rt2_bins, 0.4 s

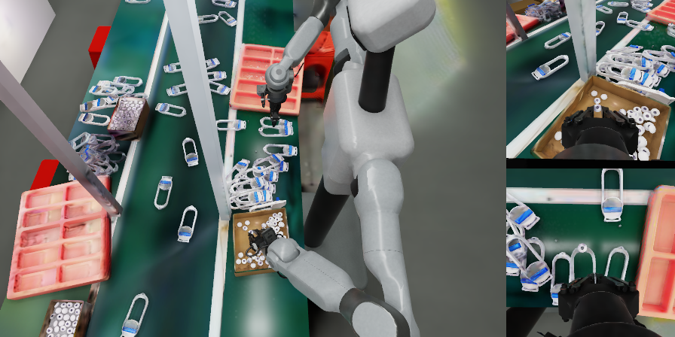R 240 -302 72, -1 0 -100, 5 -100 0, 5. L 324 204 68, 38 -52 -76, -80 -60 1, 18. Camera 306 632 1272, 1 -51 -86, -100 -3 0

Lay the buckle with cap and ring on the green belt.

0 155 148 128 128 128 123 255 115 102 143 129 127 108 245
